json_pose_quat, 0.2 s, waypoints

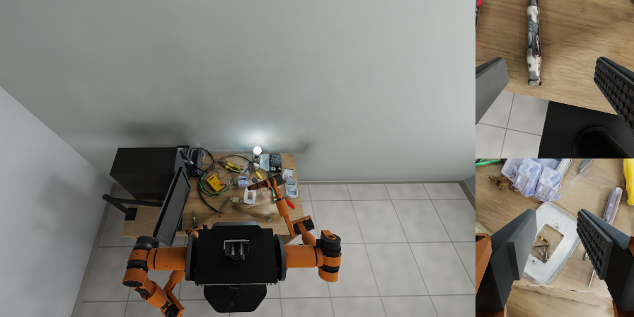R 519 -125 113, 35 19 -92, 43 -90 -2, 36. L 248 247 78, 42 8 -91, 22 -98 1, 70. Camera -101 5 1530, 52 -2 -86, -2 -100 1
{"right": {"position": [0.519, -0.125, 0.113], "rotation": [0.055, -0.955, -0.216, -0.193], "gripper": 0.036}, "left": {"position": [0.248, 0.247, 0.078], "rotation": [0.018, -0.970, -0.108, -0.217], "gripper": 0.070}}

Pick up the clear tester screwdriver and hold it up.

{"right": {"position": [0.529, -0.190, 0.082], "rotation": [0.024, -0.971, -0.104, -0.214], "gripper": 0.037}, "left": {"position": [0.247, 0.251, 0.075], "rotation": [0.021, -0.970, -0.108, -0.215], "gripper": 0.072}}
